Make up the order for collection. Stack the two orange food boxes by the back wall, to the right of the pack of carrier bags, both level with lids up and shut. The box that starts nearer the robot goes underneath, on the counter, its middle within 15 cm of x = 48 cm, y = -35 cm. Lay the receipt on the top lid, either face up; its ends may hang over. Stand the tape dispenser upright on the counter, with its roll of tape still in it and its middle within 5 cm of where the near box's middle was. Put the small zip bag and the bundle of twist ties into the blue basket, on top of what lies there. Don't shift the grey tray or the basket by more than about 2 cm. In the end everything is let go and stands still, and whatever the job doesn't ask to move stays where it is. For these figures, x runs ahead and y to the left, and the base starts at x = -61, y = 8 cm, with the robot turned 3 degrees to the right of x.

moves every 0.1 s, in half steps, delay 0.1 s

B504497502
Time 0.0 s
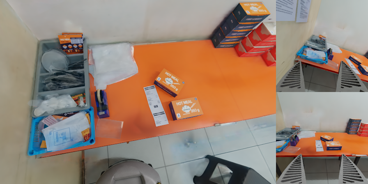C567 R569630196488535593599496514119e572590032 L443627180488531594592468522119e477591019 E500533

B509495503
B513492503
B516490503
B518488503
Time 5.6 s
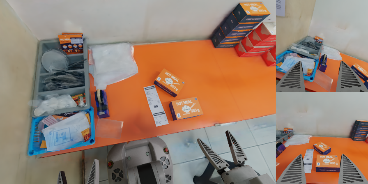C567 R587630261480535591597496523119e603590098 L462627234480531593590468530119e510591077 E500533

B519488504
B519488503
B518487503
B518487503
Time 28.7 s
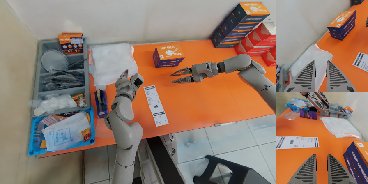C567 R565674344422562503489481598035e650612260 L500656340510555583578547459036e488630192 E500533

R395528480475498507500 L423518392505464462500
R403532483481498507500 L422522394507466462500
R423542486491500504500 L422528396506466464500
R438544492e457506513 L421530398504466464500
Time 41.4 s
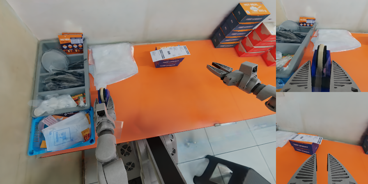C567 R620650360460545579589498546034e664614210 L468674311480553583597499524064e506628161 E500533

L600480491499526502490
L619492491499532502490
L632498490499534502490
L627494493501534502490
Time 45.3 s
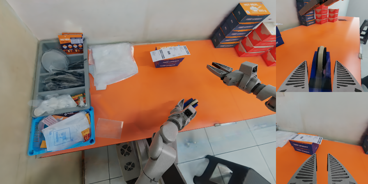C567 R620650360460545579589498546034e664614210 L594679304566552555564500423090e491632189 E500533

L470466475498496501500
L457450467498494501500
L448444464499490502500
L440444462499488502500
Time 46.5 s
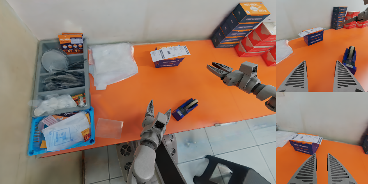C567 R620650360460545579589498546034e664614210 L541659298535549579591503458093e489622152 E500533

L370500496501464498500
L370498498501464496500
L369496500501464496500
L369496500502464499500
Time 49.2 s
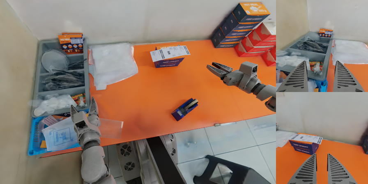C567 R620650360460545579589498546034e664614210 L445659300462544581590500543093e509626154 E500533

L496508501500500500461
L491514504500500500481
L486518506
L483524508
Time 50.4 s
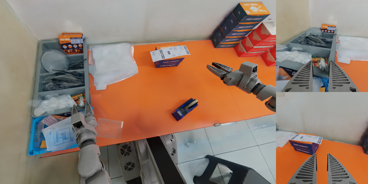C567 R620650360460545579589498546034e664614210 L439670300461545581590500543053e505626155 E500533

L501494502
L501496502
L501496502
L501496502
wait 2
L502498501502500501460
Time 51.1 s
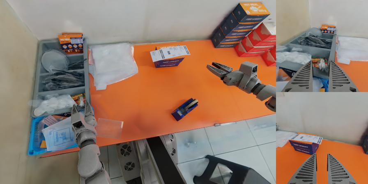C567 R620650360460545579589498546034e664614210 L439669301461544581590500543053e505626155 E500533

L502498501502500501460
L502504499500500500466
L502504499498500499485
L502502501500500500488
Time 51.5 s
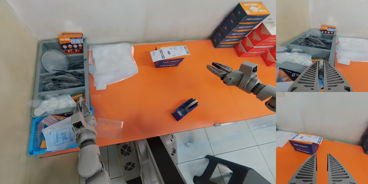C567 R620650360460545579589498546034e664614210 L439669301461543581590500543013e505626155 E500533

L500502500500500500489
L500500500500500500489
hold
hold
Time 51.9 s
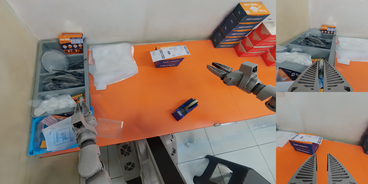C567 R620650360460545579589498546035e664614210 L439669301461544581590500543012e505626155 E500533

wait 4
R482500491500496500540 L501488496502498501490
R466500480501494498540 L502476494
R427504456499486498540 L500452485505492504490
R399508440497480495540 L500432479507488506490
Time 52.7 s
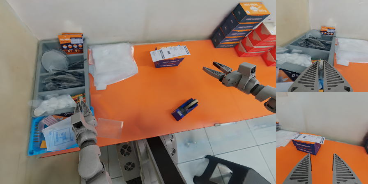C567 R615650358457545578587498549077e664614209 L440665300460542581590499544012e507625154 E500533

R383510429495478494537 L482436455510482509490
R380508426495478494519 L461450433512478510490
R380508426495478494506 L443474415514478510490e523460436
R380508426498476493500 L430490405514478510490e509456434
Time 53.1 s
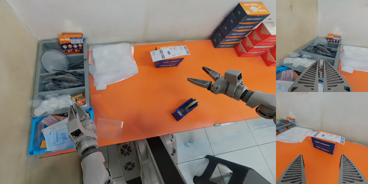C567 R595651345448548571580497560117e664613206 L437654293450535579585500553012e514623149 E500533

R381506428498476493500 L428504402512478510490
R381502430497478495500 L428504404512478510490
R380500432497478495500 L439512424510484507490e492478471
R380498434500476494500 L449520446509488507490e471486477
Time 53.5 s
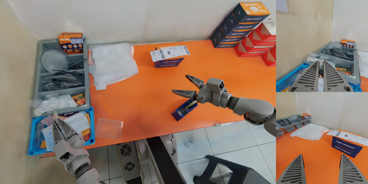C567 R567654328439553558567497574118e664614210 L421654273435523573575500567011e517615139 E500533

R381496437500476494500 L457528467503494505490
R382496439500478494500e461534555 L462534481
R382500439499478496500e449538556 L469530493
R383500445501478496500 L473526499
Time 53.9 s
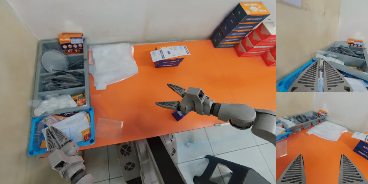C567 R545657313433557547555496583118e660618218 L414660267432520570572500570011e513614137 E500533

R386512448501480496500 L482516499e474504503
R387520451501480496500 L485508500e475500499
R391536452499480496500 L492502500
R392544454501482496500 L496498499
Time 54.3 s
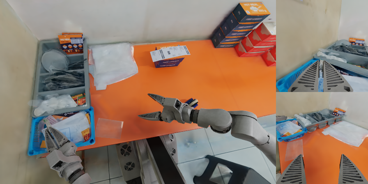C567 R521662298428560534541497591118e648625228 L410664267432520571572500569011e509616138 E500533

R394550457501482496500 L496496499
R392552454499482496500 L496498499
R392552454499482498500 L498498499
R389552451501482498500 L498496499
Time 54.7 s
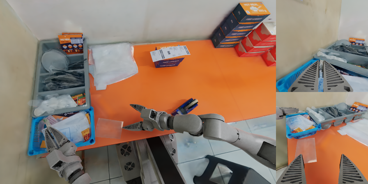C567 R499675285426564523527497596118e635629235 L410664267432520571572500569011e509616138 E500533

R401546459501484498500 L498498499
R411538464498484499500
R438526478500490500500
R460514488500494500500
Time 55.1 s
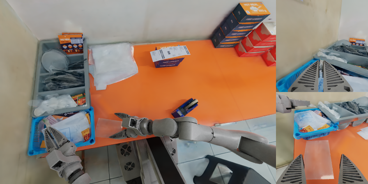C567 R479687274425566512514499599118e620631239 L410664267432520571572500569011e509616138 E500533

R481504494
R493498502
hold
hold
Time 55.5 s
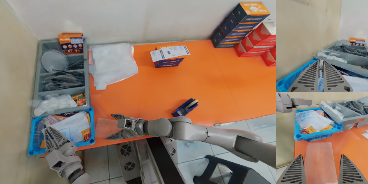C567 R475688273425566510512499599118e616631240 L410664267432520571572500569011e509616138 E500533

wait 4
R499504498502500501481 L500500500502500501538
R495508494502500501481 L500500500502500501538
R497510495500500500492 L502500501500500500528
R499506496 L502500501500500500506
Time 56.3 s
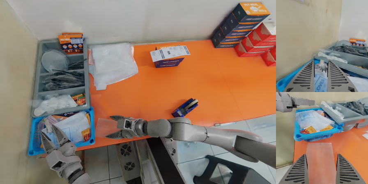C567 R474688273425565511512498599097e616631240 L409664267432519570572500570045e509616138 E500533

R497506495
R496508493
R496510493
R497506495
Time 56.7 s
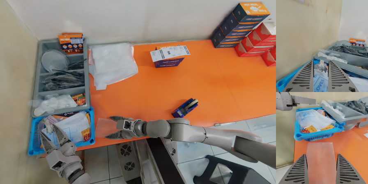C567 R474690272425565510512498599097e616631240 L409664267432519570572500570047e509616138 E500533

R497506495500498500500
R497508495
R497508497
R496504499 Le491496495
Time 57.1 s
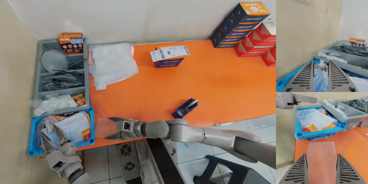C567 R473691271425565510511498599097e616631240 L409664267432519570572500570047e509616138 E500533

R498504499 Le491496495
R500504500
R501506498
R501508498
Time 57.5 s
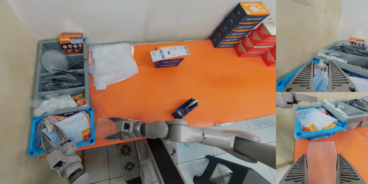C567 R473692271425565510511498599097e615631239 L410664267432519571572500569047e508616138 E500533

R501508498
R501508498
R500500500
R500500500
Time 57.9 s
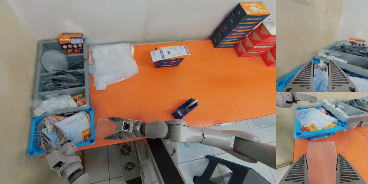C567 R472692271424565510511498599098e615631239 L409664267432519570572500570047e508615138 E500533

hold
hold
hold
R502502501500500500495
R502500501500500500495
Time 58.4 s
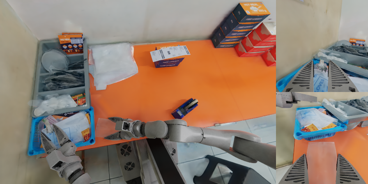C567 R472692271425565510511498599098e615631240 L409664267432519570572500570047e508615138 E500533

R500500500500500500494
R500498500500500500494
R500498500500500500494
R500500500500500500494
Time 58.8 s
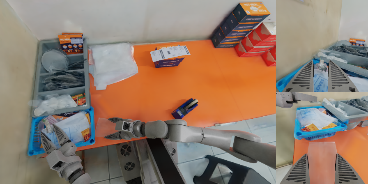C567 R472692271425565509511498599088e615631240 L409664267432519570572500570047e508615138 E500533

R500500500500500500494
R499500502500500500494
R501500502502500501494
R501500502500500500495
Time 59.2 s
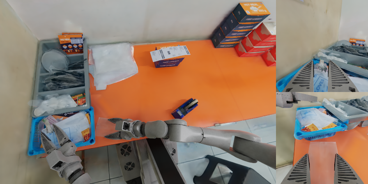C567 R472692271425565509511498599082e615631240 L409664267432519570572500570047e508615138 E500533

R500500500500500500495
R506496500500500500507 L506494493
R512492501 L512486489
R530482504 L524470476
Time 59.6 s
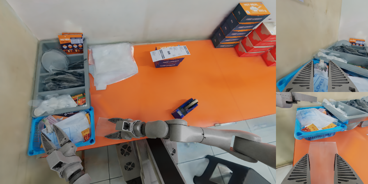C567 R473692271425565510511498599081e616631240 L410663266432519571572500570047e508614137 E500533

R542474506 L533460464
R541452503499498502500 L526444466
R534432499499494502500 L516430473
R513412498499490502500 L493406490498496499500
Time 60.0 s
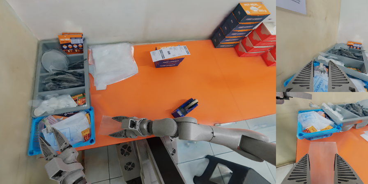C567 R480684272424564509510498600081e621630242 L415653261432518571572500569047e512608131 E500533

R494400500499488504500 L476390504498494499500
R447420503500486506500 L473380513e471496494
R408446501500486506500 L475376516498498499500e463506504
R385470496500486506500 L480390517498498499500
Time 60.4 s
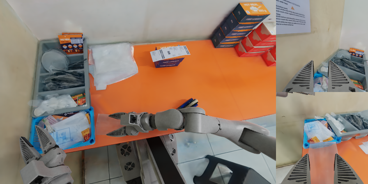C567 R475669272422563502501499600081e617627249 L410630261429520568569499572048e510606128 E500533

R373480499502486507500 L484404518
R371486500502486507500 L488434513499498502500
R371484500500486506500 L495456511
R378486498500488506500 L496478505
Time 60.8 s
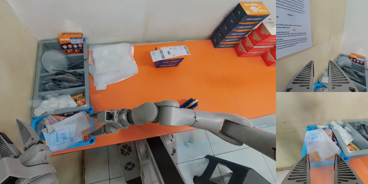C567 R451667271420560494491499600081e597622256 L407614263428520567568500573048e505609131 E500533

R384488498501490504500e397454497 L498490501
R414500494501492504500
R441508489501494504500 Le490492493
R467522493 Le488492492
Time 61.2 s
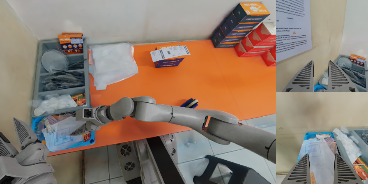C567 R432667271419558489486499599081e580615256 L407613264428520567568500573048e504610132 E500533

R478526496
R488522497
R493514496
R497506495
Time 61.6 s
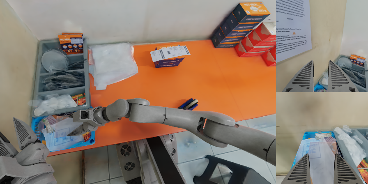C567 R428672271419558489485499599081e576613254 L407612264428520567568500573048e502610132 E500533

R499500496
R499500496
R499500496
R499500496
R499500496
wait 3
R500498500500500500526
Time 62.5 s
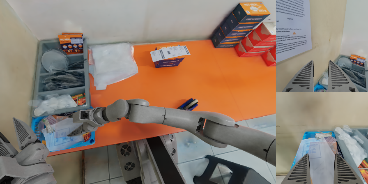C567 R428672270419557488485498599081e576613254 L407612264428520567568500573048e502609131 E500533

R500498500500500500526
R504492499500500500515
R510486501
R521472506
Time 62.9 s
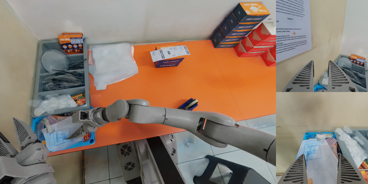C567 R428671270419557488484498599106e576613254 L407612264428520567568500573048e502609131 E500533

R530460511
R540446514
R546442515
R544444515
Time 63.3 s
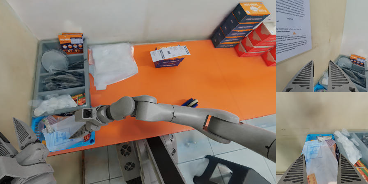C567 R433664270419557488484498599106e581615257 L407612264428520567568500573048e502609131 E500533

R542448514
R530462511
R520476510
R510488509
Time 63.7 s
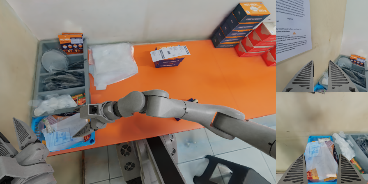C567 R441653271419557488484498599106e587616261 L407612264428520567568500573048e502609131 E500533

R504494507
R502496507
R502496507
R502496507
R502496507
R501498504
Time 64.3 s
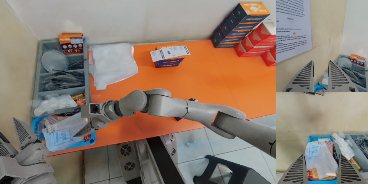C567 R442653272419557488484498599106e588616261 L407612264428520567568500573048e502609131 E500533

hold
hold
hold
hold
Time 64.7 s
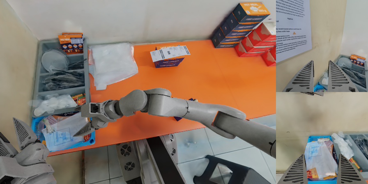C567 R442652272419557488485498599106e588616261 L407612264428520567568500573048e502609131 E500533

hold
hold
hold
hold
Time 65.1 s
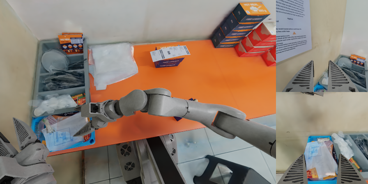C567 R442652272419557488485498599106e588616261 L407612264428520567568500573048e502609131 E500533

hold
hold
hold
hold
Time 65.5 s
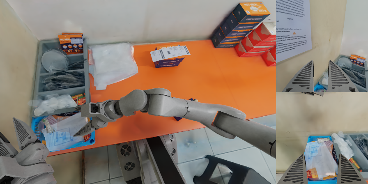C567 R442652272419557488485498599106e588616261 L407612264428520567568500573048e502609131 E500533

done
